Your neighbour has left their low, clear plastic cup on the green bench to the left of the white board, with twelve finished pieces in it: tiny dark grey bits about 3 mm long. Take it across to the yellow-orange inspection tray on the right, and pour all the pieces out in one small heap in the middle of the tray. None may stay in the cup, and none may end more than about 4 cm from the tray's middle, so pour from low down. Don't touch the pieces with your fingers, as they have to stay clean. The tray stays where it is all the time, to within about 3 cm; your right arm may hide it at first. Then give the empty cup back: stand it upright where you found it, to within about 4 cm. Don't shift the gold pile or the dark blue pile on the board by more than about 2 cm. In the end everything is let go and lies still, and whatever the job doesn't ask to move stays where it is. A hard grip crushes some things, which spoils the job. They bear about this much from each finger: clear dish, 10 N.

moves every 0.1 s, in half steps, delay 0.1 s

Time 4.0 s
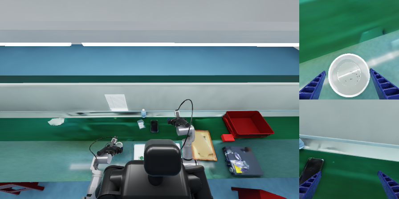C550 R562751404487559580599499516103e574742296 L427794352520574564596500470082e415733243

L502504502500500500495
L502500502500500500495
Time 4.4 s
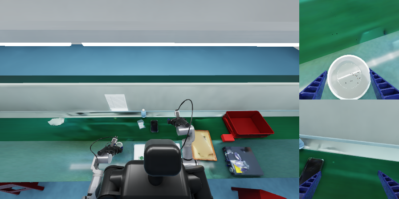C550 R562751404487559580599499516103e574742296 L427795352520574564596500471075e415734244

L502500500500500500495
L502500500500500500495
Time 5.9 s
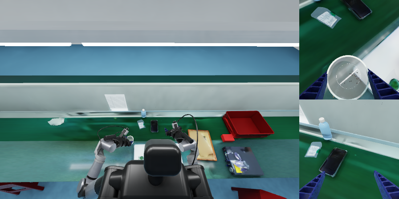C550 R548757382462544581591502541089e586745266 L460771359550573546577486438070e407732268

R439524432511478506500 L627476527496534489500
R437524432512476508500 L629478527496532489500
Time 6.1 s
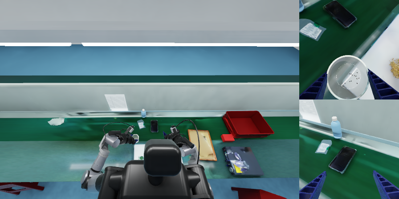C550 R542759375455540580587502549086e588743257 L473768361558572538568482429070e409733279

R438524438512476508500 L629484527494528491500
R441528444509480504500 L629486527497526492500
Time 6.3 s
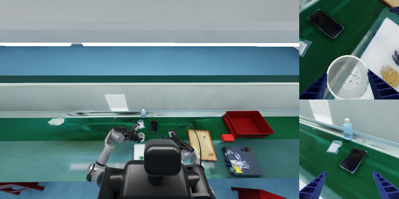C550 R535760369446534577582502557085e590741252 L487766364565570530559478423070e414734289

R445524453507482505500 L620490523497520494500
R452518460507484505500e529482495 L608494521497514496500
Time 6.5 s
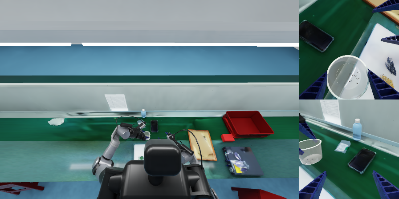C550 R528763362439529574577501564085e594738248 L503764367570568522551476417070e423734300

R466516472505488503500 L580498516500508498500
R474514478502492502500 L557500512
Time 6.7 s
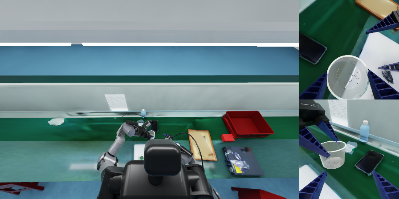C550 R524764359435527572574500567085e596737248 L512764368571568520547475416070e429734304

R486508490 L526500507
R495502497 L509498502
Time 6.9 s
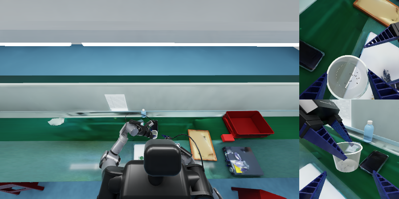C550 R522765358434526571573500568085e597737248 L515764369571568519547475415070e431734306

R500502498
hold
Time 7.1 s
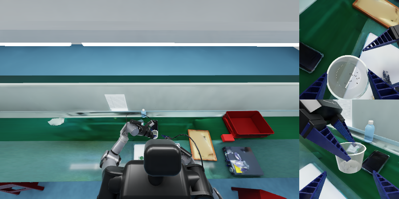C550 R522765358434526571573500568085e597737248 L515764369571568519547475415070e431734306

R490504510
R482508522
R469510532502500500495
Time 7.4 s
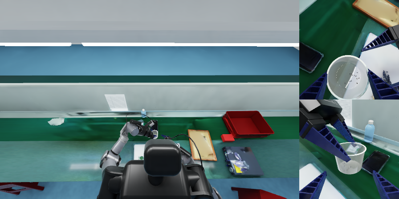C550 R521765360434526571573500568085e595738249 L515764369571568519547475415070e431734306

R464514537502500500495
R466512535500498502495
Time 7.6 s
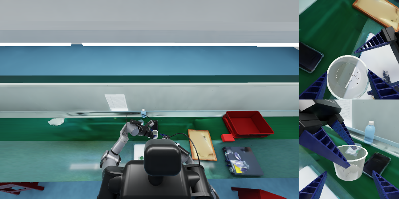C550 R518766363435526571573499568082e592740252 L515764369571568519547475415070e431734306

R473512531498498500495
R480510522500500500495
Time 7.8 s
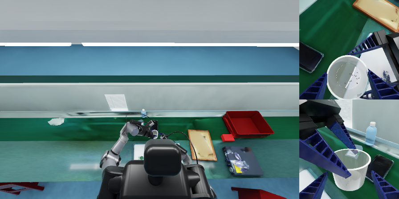C550 R515768367434526571573499568079e589742256 L515764369571568520547475416070e431734306

R483506515500500500495
R491506508500500500495
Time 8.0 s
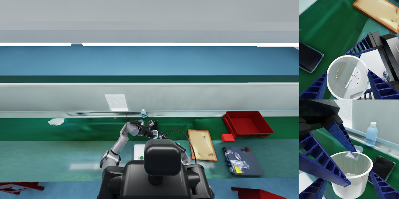C550 R513768369434525571573499568075e587744258 L515764369571568520547475416070e431734306

R496500503500500500495
R500502500500500500495
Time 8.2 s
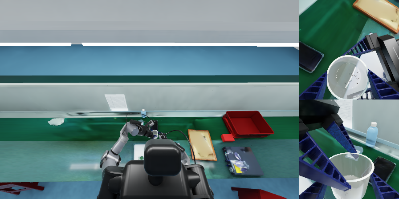C550 R513769369434525571573499568071e587744259 L515764369571568520547475416070e431734306

R500500500500500500495
R500500500500500500495
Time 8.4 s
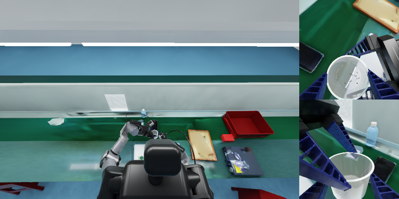C550 R513769369434525571573499568069e587744259 L515764369571568520547475416070e431734306

R500500500500500500495
R500500500500500500495
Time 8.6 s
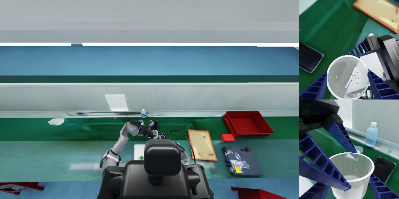C550 R513769369434525571573499568066e587744259 L515764369571568520547475416070e431734306

hold
hold
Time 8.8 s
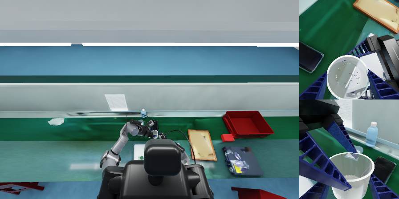C550 R513769369434525571573499568065e587744259 L515764369571568520547475416070e431734306

L500500500498500500520
R500500500500500500508 L500500500498500500520
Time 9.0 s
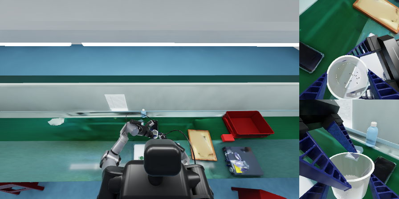C550 R513769369434525571573499568065e587744259 L515764369571568520548475416077e431733306

L491492496500500500513
L482482493
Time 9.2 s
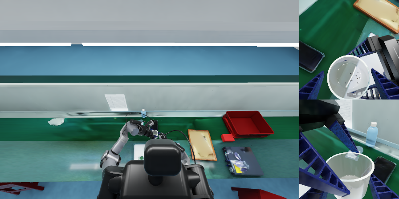C550 R513769369434525571573499568065e587744259 L515764369571568520548475416089e431733306

R520502496497502494500 L474474491
R540502495494504489500 L470468489
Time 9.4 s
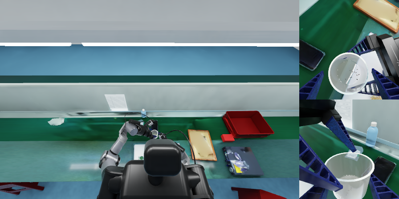C550 R513769369434526571573499568065e587744259 L513762368571568520548475416090e429733306

R573498497493510483500 L472472491
R593498497492512479500 L476478492
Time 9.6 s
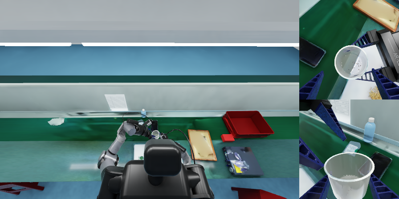C550 R518770368437532571574497567065e587743257 L509758368571568520548475416090e427732306

R613498497492512477500 L489490494
R622498500492512477500 L497496496
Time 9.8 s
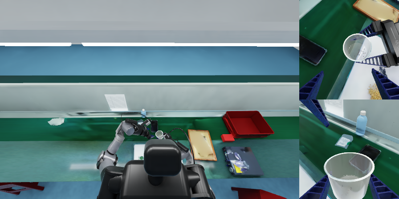C550 R528770368443539572577494564065e590742255 L507757367571568520548475416090e426732305

R626500501491514475500
R624500501490512477500
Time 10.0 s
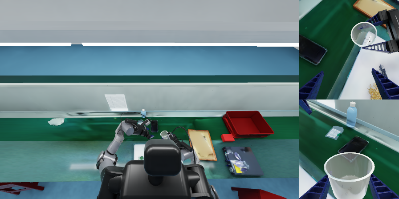C550 R541770368450546573579489561065e594739254 L507756367571568520548475416090e426731305

R627500503490512477500
R629502503492512477500
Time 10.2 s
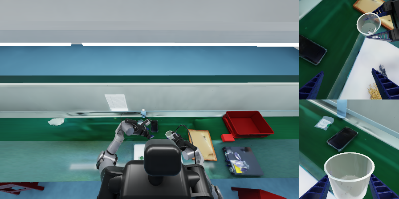C550 R554771368457553573580485558065e599736253 L507756367571568520548475416090e426731305

R624502501492512479500
R626506499490512477500
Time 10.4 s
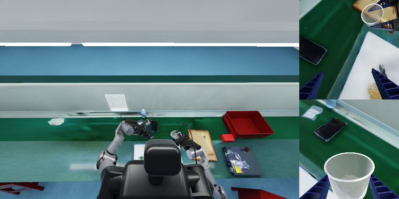C550 R569771368466559573581479555065e606732253 L507756367571568520548475416090e426731305

R628506497490512477500
R627506495490512479500
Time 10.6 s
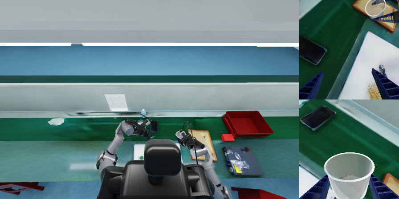C550 R582772368474564572581475552065e610728253 L507756367571568520548475416090e426731305

R628508490490510479500
R628508487490510477500
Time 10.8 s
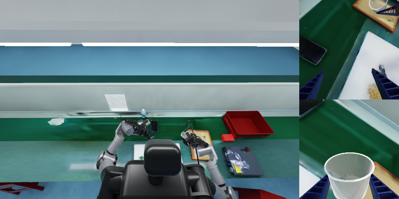C550 R591772367479567571581471551065e613725253 L507756367571568520548475416090e426731305

R629510482490512477500
R626510479490512477500
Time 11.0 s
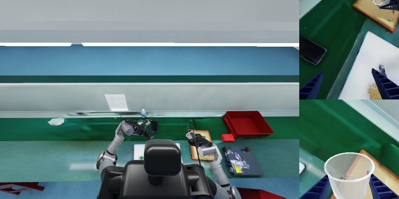C550 R604773366488571569580467549065e616722253 L507756367571568520548475416090e426731305

R624510469490514477500
R623510463490514477500
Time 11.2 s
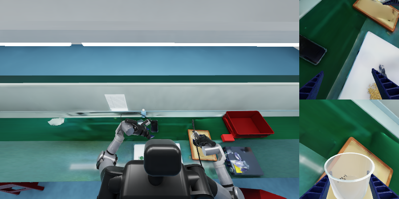C550 R620774363499575566579461546065e618718252 L507756367571568520548475416090e426731305

R608512460490512477500
R596510458490510479500e501492484
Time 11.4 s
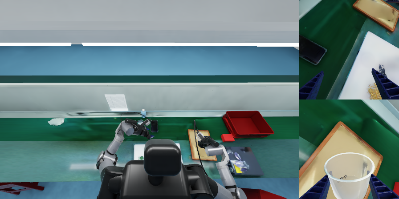C550 R629775360505577564578457545065e619716251 L507756367571568520548475416090e426731305

R568508463493508485500e497498484
R549506471496506491500
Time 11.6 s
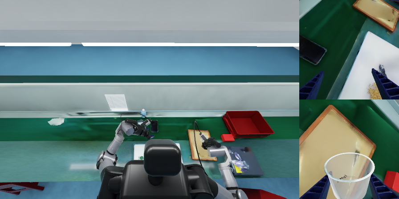C550 R639776355514578561576452544065e619715249 L507756367571568520548475416090e426731305

R524504485
R509500496
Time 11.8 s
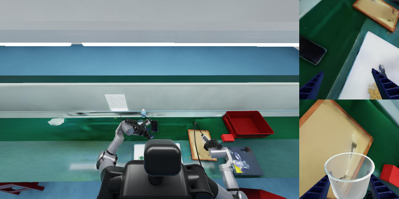C550 R641777353516578560576452543065e619715248 L507756367571568520548475416090e426731305

hold
hold
